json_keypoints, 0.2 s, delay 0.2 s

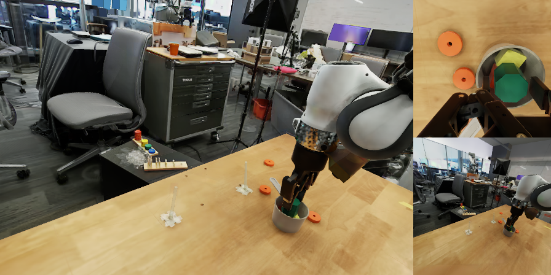R 585 62 75, 0 -1 -100, -4 100 -1, 54. Camera 383 568 464, 66 -60 -45, -62 -78 13
{"arm": {"points": [585.2, 62.6, 194.6, 586.0, 25.2, 74.8, 583.1, 98.7, 74.4]}}

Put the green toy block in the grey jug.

{"arm": {"points": [583.9, 63.6, 243.7, 585.7, 9.2, 123.8, 581.4, 117.2, 123.5]}}
